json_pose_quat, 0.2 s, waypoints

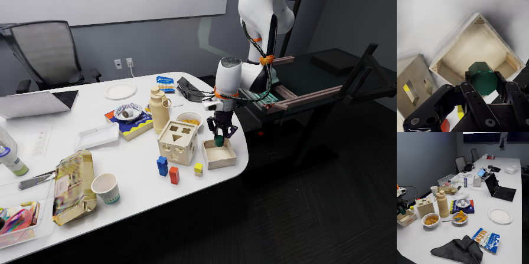R 396 356 119, 6 6 -100, -56 83 2, 38. Camera 710 888 732, -27 -68 -68, -93 36 0
{"arm": {"position": [0.396, 0.356, 0.119], "rotation": [0.036, -0.295, 0.955, 0.022], "gripper": 0.038}}

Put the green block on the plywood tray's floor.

{"arm": {"position": [0.400, 0.362, 0.112], "rotation": [0.032, -0.293, 0.955, 0.021], "gripper": 0.000}}
